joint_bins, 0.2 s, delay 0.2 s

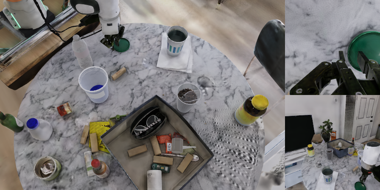R joints 25 26 -1 -151 -13 179 36, 351 177 35, 0 0 -100, 0 100 0, 30. Camera 914 -271 897, -29 34 -89, 76 65 0

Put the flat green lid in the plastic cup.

129 131 127 130 128 130 128 87
